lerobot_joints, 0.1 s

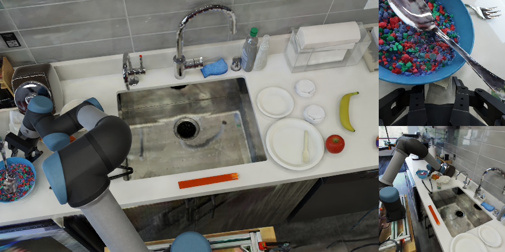R joints -149 -46 88 -134 -54 -120, 447 597 200, -28 52 -81, 52 79 33, 38. Camera -210 31 1531, 48 -6 -88, -12 -99 0
{"j1.pos": -148.9, "j2.pos": -46.3, "j3.pos": 88.5, "j4.pos": -134.2, "j5.pos": -53.6, "j6.pos": -120.1, "grip.pos": 45}

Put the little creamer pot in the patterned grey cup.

{"j1.pos": -148.9, "j2.pos": -46.5, "j3.pos": 88.7, "j4.pos": -134.3, "j5.pos": -53.6, "j6.pos": -120.3, "grip.pos": 45}
